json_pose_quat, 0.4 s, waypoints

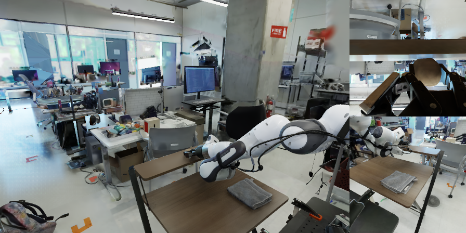R 899 49 150, 91 5 -41, -5 100 0, 47. Camera 96 694 676, 79 -54 -28, -56 -83 0
{"arm": {"position": [0.899, 0.049, 0.150], "rotation": [0.542, -0.019, 0.840, 0.015], "gripper": 0.047}}

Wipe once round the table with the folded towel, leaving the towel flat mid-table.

{"arm": {"position": [0.900, 0.050, 0.149], "rotation": [0.541, -0.022, 0.841, 0.015], "gripper": 0.078}}
